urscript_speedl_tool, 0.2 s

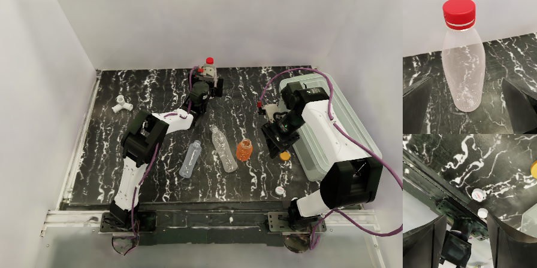R 247 771 379, -33 94 -5, 76 30 58, 51. L 15 786 725, 21 4 98, 98 2 -21, 86. Camera 944, -2 86 50, 100 2 0

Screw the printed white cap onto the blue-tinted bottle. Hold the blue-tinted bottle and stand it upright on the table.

speedl(in_tool([-0.062, -0.006, 0.031, -0.13, -0.12, -0.30]), a=5) # right
rq_move(101) # right
speedl(in_tool([-0.014, 0.001, -0.069, -0.07, -0.24, 0.03]), a=5) # left
rq_move(0) # left
